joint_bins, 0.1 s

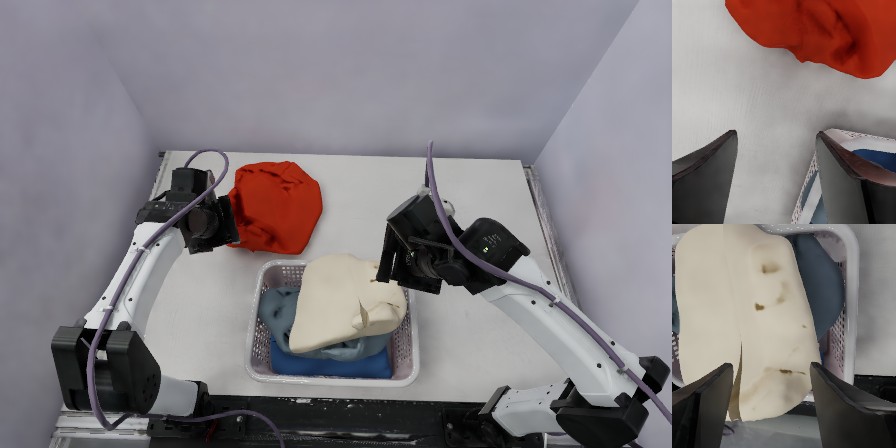R joints 47 84 97 -76 11 52, 217 -83 271, 45 20 -87, -8 -96 -27, 57. L joints -2 85 73 -49 0 -19, 341 282 163, 49 -2 -87, 25 -95 16, 57. Camera -89 23 926, 54 1 -84, 3 -100 1

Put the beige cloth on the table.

139 145 146 121 132 143 166 141 105 113 128 137 149 166
